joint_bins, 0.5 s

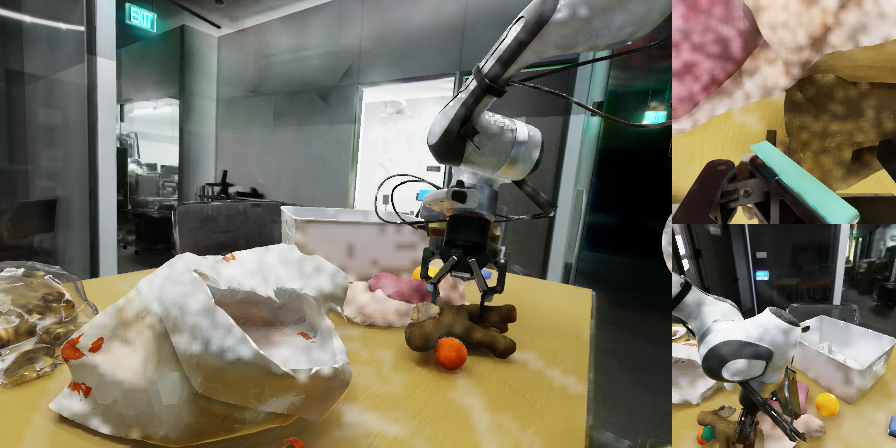R joints -30 -10 4 -148 18 121 -151, 342 -111 52, -14 35 -93, -93 -37 0, 75. Camera 84 473 267, 69 -71 -13, -71 -70 7

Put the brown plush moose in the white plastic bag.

129 131 129 124 130 135 127 218
